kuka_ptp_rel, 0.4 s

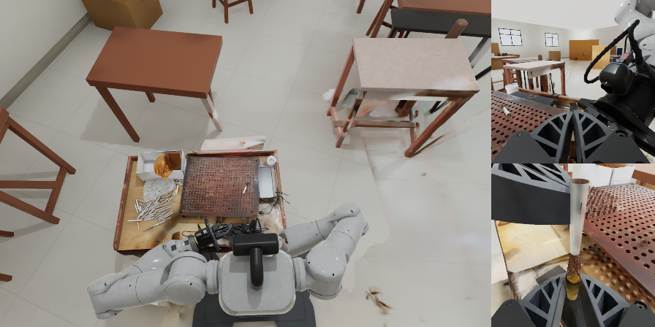R joints -33 -52 -35 -120 54 -5 -41, 246 90 59, 46 76 -46, 86 -51 0, 11. L joints 121 -17 -62 -114 -39 -38 -22, 241 97 141, 41 -91 -8, -91 -41 1, 6. Camera -95 13 1379, 46 1 -89, -3 -100 -2

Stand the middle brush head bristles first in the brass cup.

R: GRIP(0.0)
L: PTP_REL {A1 -1.63, A2 -3.20, A3 0.96, A4 3.59, A5 0.78, A6 -1.23, A7 -2.58}
L: GRIP(0.0)
